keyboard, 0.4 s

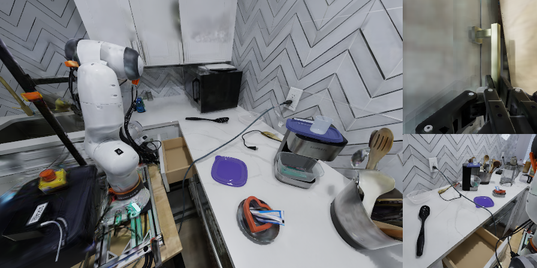R -312 668 609, 62 77 -15, -77 58 -25, 12. Camera 515, -1 57 82, 100 2 0

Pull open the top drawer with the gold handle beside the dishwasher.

> d1 z24
